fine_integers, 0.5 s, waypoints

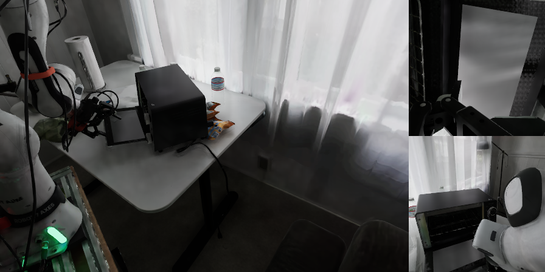R 286 322 76, 64 -5 -77, -76 8 -64, 88. Camera 149 -568 646, 42 66 -62, 81 -58 -7
28642,32215,7606,-17327,19155,-6778,8760

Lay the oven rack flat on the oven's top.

28135,32259,9502,-17421,19303,-6830,8760
